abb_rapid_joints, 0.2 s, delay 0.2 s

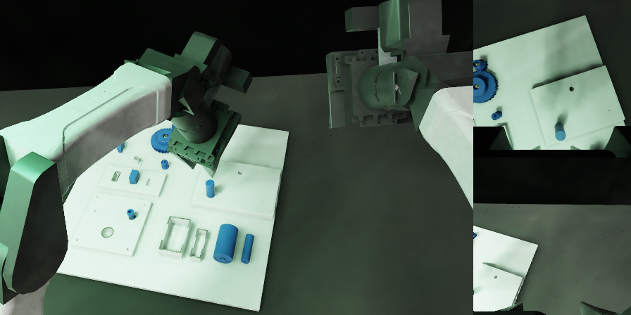R joints 0 72 71 -43 -1 1, 330 -248 215, 72 1 -69, 0 -100 -2, 70. L joints -37 115 100 -51 0 -1, 353 -11 101, 32 -24 -92, -59 -81 1, 36. Camera -121 -8 717, 62 -8 -78, -13 -99 0
T_ROB_R: MoveAbsJ [-0.1,72.3,71.2,-42.9,-1.0,0.7], vmax, fine, tool0;
T_ROB_R: g_MoveTo 69.7;
T_ROB_L: MoveAbsJ [-36.5,115.0,99.7,-51.5,0.2,-0.6], vmax, fine, tool0;
T_ROB_L: g_MoveTo 35.9;

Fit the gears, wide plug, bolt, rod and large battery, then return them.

T_ROB_R: g_MoveTo 69.4;
T_ROB_L: MoveAbsJ [-37.7,117.8,101.4,-52.0,0.0,0.1], vmax, fine, tool0;
